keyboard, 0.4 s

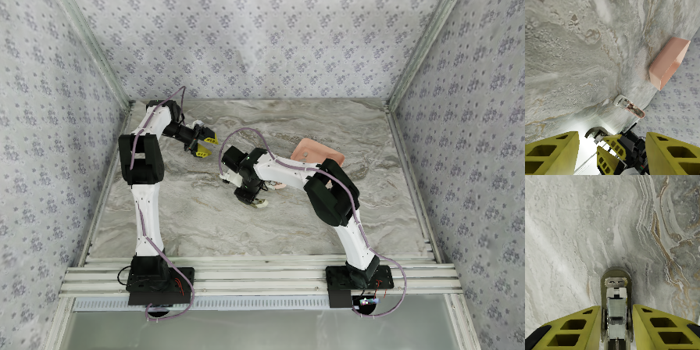R -50 903 442, -12 99 6, 48 0 88, 22. L -184 861 619, 82 57 -9, 56 -75 35, 45. Camera 948, 0 86 50, 100 0 0

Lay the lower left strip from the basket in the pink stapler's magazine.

R> d13 r32 w10 q3 j1
